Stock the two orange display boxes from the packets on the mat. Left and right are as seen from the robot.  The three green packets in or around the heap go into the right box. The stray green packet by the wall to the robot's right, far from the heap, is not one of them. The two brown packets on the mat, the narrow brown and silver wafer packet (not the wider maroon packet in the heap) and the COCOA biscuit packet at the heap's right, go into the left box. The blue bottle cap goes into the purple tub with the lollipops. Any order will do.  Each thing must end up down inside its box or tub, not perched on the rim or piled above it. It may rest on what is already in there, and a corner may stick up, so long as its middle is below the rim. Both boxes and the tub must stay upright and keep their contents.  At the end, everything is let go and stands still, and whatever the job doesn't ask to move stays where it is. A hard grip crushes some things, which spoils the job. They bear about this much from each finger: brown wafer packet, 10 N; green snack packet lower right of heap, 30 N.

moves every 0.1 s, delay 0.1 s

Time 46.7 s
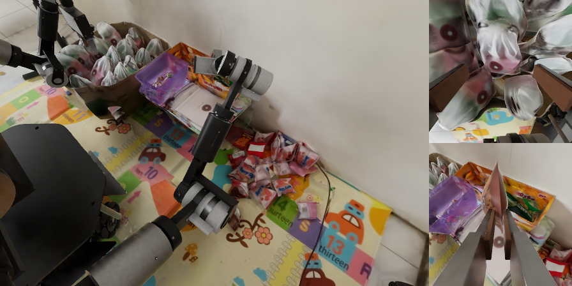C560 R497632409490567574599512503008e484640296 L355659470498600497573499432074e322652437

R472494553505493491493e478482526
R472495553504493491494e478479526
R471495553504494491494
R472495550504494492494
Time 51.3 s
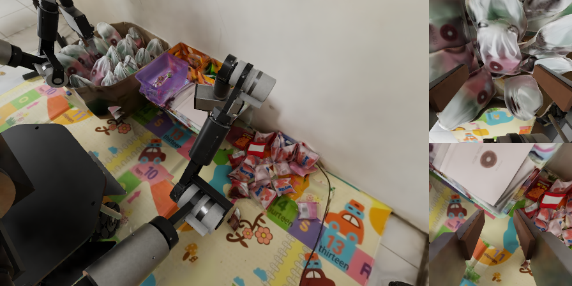C560 R500655367490596528599512493033e482644293 L355659470498600497573499432074e322652437

R519531448489505502505
R519532448488506502507
R519533448488506502506
R518534449488505502507
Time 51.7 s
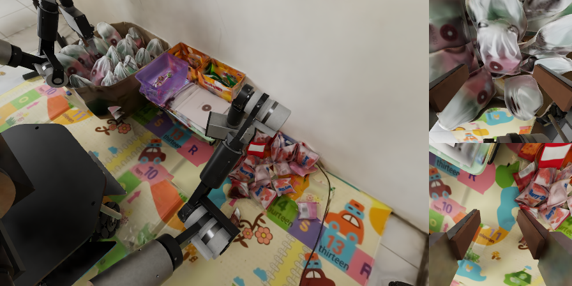C560 R509669343488599511598513482042e488652281 L355659470498600497573499432074e322652437

R518534449488505501506
R519534448488505501507
R519534448488505501506
R517536450488506501507
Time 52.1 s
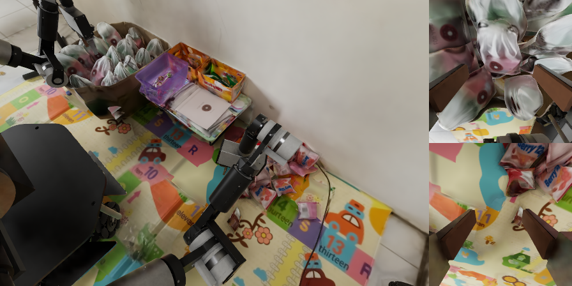C560 R517684321487599494596511472053e491658268 L355659470498600497573499432074e322652437

R515539452487506500505
R510544461486506500500
R506548470485506500500
R502538482488505500500
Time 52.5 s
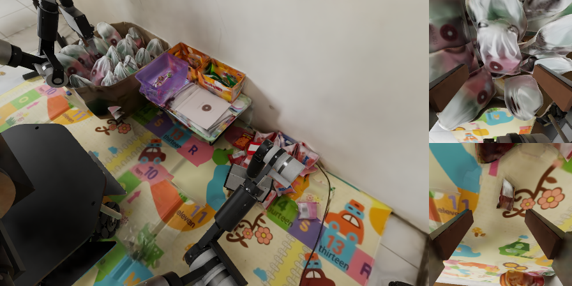C560 R523702302485596475592504462058e492663257 L355659470498600497573499432074e322652437

R499528491492503500500
R499514497496501500500
R499503499
hold
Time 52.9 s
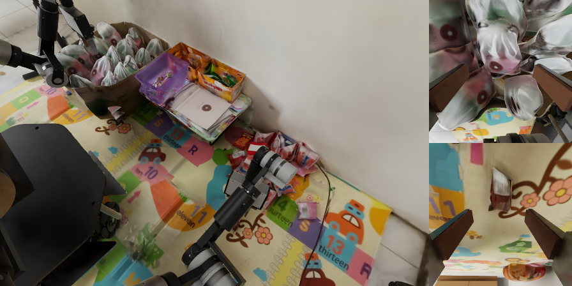C560 R523712298484593466591500458058e490664256 L355659470498600497573499432074e322652437

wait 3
R498512496
R496524492
R494530488501499500500
R493533487
